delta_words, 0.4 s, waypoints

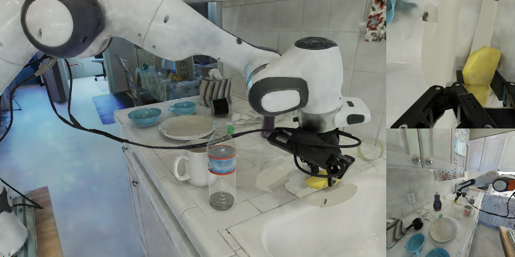R 300 381 561, 25 95 17, -55 -1 84, 40. Camera 405, -2 38 92, 100 6 0

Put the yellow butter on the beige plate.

R left 1 up 15 close 8
